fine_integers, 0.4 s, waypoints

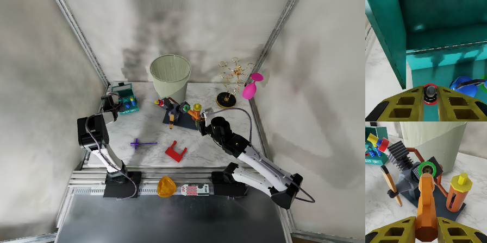R 246 -121 266, 79 44 -43, 48 -88 -3, 18. L 474 406 93, 81 11 -58, 13 -99 0, 11. Camera -172 -11 952, 51 -2 -86, 0 -100 2
24576,-12069,26610,-23650,-5776,-14858,1771,47435,40646,9301,-27355,-1779,-14052,1110

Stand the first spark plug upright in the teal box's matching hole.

24574,-12071,26589,-23659,-5785,-14846,0,47758,40728,8370,-27473,-1765,-13877,0
